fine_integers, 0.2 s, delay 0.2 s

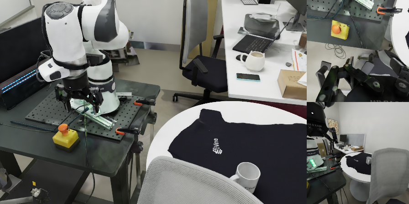R 84 -284 333, 0 4 -100, 99 14 1, 88. Camera 517 -877 907, -24 76 -61, 95 31 0
8404,-28397,33347,-20436,-23553,-461,8840

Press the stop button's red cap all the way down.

-851,-29093,30666,-23310,-20345,-818,8840
